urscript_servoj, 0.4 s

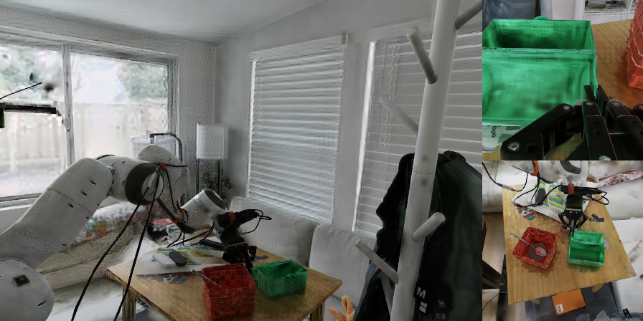R joints 17 44 5 -81 -57 79 -45, 625 -13 35, -15 -91 -38, -99 16 -1, 7. Camera -9 -703 519, 63 76 -14, 77 -63 4
servoj([0.2881, 0.7656, 0.0898, -1.4167, -1.0015, 1.3859, -0.7769])
rq_move(235)

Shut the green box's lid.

servoj([0.2938, 0.7643, 0.0845, -1.4220, -0.9930, 1.3876, -0.7810])
rq_move(255)
